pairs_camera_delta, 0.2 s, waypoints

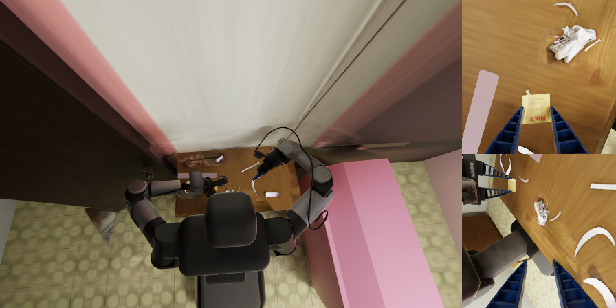R 147 143 1165, -55 64 54, 55 -20 81, 34. L -112 217 1245, 24 20 95, 35 89 -28, 33. Camera 1324, 0 -32 -95

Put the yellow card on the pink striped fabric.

R: position x=+0 y=+0 z=+0 rotation rx=+0.1 ry=+0.0 rz=-0.1 grip=+1 | L: position x=-6 y=-34 z=+12 rotation rx=-1.2 ry=+0.3 rz=+0.3 grip=-13
